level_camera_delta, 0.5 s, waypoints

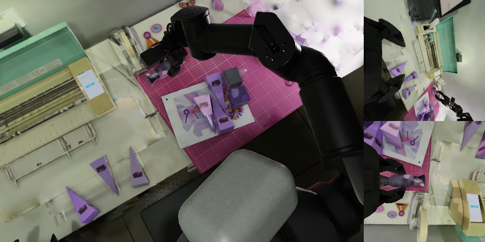R -61 1072 431, -24 97 -3, -59 -12 80, 43. L -399 901 -127, -12 61 78, 99 1 15, 92. Camera 1140, 0 98 21, 100 0 0

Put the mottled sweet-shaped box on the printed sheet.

R510497467500518506498
